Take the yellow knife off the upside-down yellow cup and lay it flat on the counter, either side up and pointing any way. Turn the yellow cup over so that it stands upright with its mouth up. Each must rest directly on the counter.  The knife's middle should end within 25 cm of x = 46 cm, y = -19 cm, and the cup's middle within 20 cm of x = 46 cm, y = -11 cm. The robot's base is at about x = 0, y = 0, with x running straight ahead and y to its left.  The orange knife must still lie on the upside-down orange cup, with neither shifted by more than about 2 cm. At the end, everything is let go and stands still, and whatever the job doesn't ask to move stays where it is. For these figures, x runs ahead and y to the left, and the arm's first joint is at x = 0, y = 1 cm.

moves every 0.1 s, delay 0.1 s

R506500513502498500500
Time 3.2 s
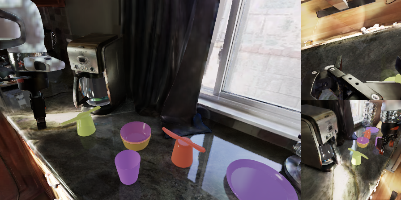C528 R414583358498599483443513581088e372475265

R512500525503495500500
R519500539504493500500
R524499549504491500500
R531499560504490500500
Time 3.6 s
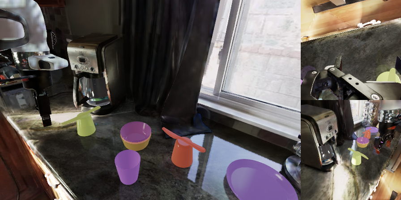C528 R416583363499599487440510580088e375475269

R536500569504489500500
R539500574505489500500
R541501578505489501500
R538501573504489501500
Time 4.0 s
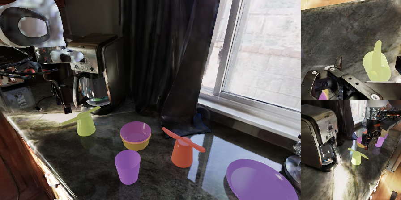C528 R424582381501600493433506574088e384473281

R535501567504490501500
R532501560504490500500
R529500554504490500500
R522499538503492500500
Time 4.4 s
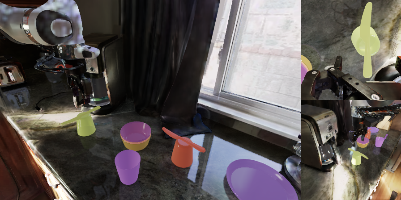C528 R433583399500600498427501568088e394475294

R515498524502495500500
R511498513501497499500
R508497507500497498500
R507496504500498498500
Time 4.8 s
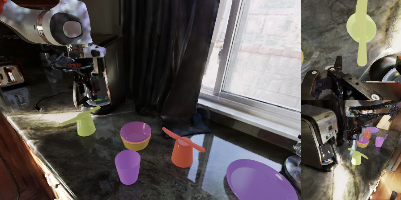C528 R436584406499600500424499565088e399477299

R507496503
R505497503
R504499502
R502500500
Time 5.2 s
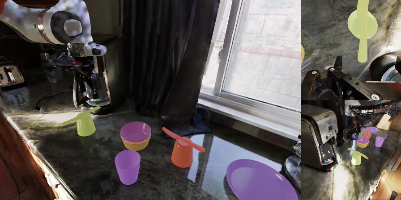C528 R437583407500600500423500564088e399477299

hold
hold
hold
hold
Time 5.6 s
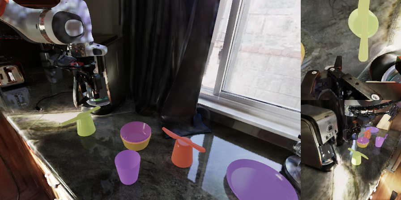C528 R438583407501600500423500564088e400477300

hold
R500509500500500500466
R500519501500500500466
R500529501500500500462
R500533502501500500472
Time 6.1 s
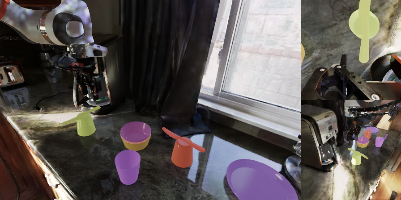C528 R438585407500600499423501564069e400478301

R500532503501500500482
R500525502502501500493
R500520501
R500516500
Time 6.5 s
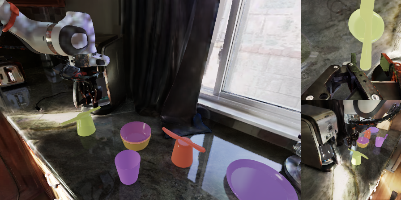C528 R438593407499600498422500563046e403479304

R500514500
R500513499
R500512499
R500513499
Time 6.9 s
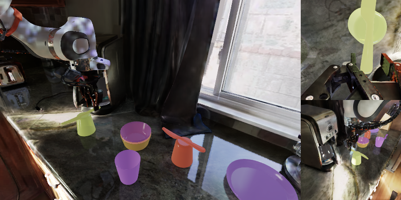C528 R438597407499600499422500563046e404480305

R500513499
R500511499
R500508499
R500505499502502498500
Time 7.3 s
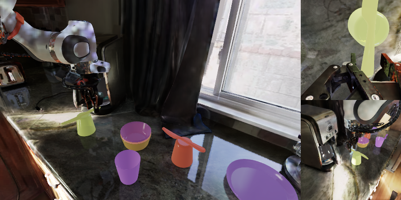C528 R438599407499600499422500562046e405480306

R500503499502502498500
R500503499502502498500
R500502498501502499460
R500501498501502499460
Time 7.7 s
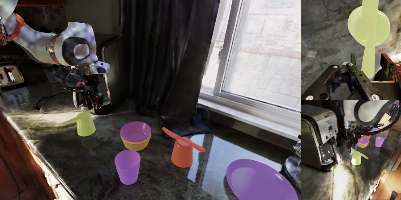C528 R438600408499600500422500563044e405481306

R500499498500501499460
R500498499500500499468
R499497499500500499478
R499498499500500500480
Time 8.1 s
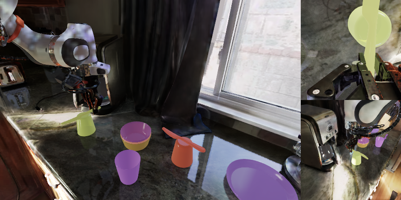C528 R438601408500600500423500564020e405481306

R499498499500500500480
R499499500500500500480
hold
hold
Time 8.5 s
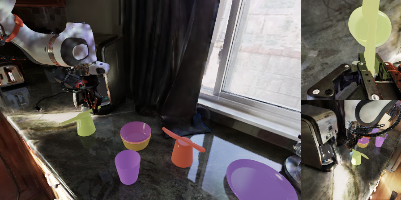C528 R438600407500600500423500564020e405480306

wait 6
R499492498500497500490
R500484496500495500490
R500476491500488500490
R500471486499483501490
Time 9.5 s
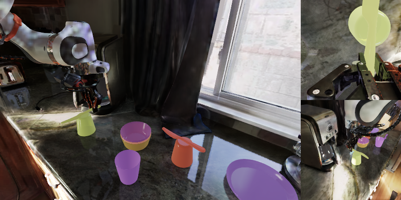C528 R438599407501600501422500562020e404480305

R500474478499477501490
R500479472499474502490
R500488466499472502490
R500494462499471503490
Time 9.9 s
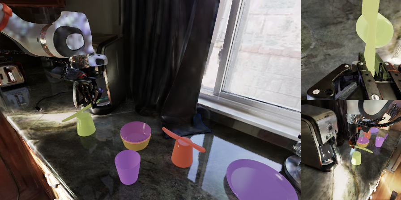C528 R439592403503600500410502544020e400477300

R500499458499471503490
R500502456500471502490
R501506454500471502490
R501508453501470502490
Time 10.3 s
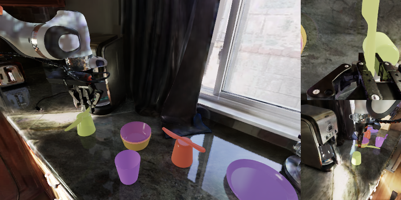C528 R439592392501600499402502518020e396475293

R501511452502470502490
R502513452503470501490
R501509466503479501490
R501510466503479501490
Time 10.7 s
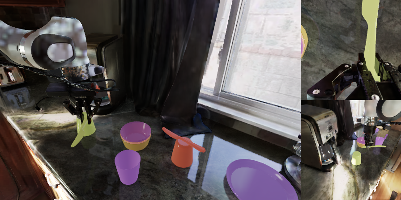C528 R440596378501600498401500489020e391474287

R501512466502477501490
R501509474502482501490
R501512471502480501490
R501514469503477501490
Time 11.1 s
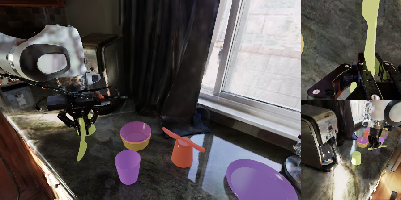C528 R441600368500600498404500471020e388473282

R502518465503473501490
R502520464503472501490
R501520466503471501490
R500520470502471500490
